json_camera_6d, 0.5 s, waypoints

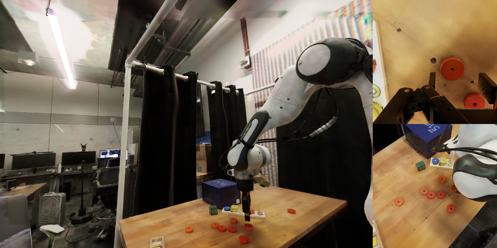R 277 415 679, 6 99 -14, -41 -11 -90, 54. Camera 379, -5 -99 14
{"arm": {"position": [0.277, 0.415, 0.679], "rotation": [0.909, -0.111, -0.401, -0.412, -0.108, -0.905], "gripper": 0.054}}

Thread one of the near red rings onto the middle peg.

{"arm": {"position": [0.278, 0.455, 0.674], "rotation": [0.910, -0.111, -0.398, -0.410, -0.109, -0.906], "gripper": 0.054}}
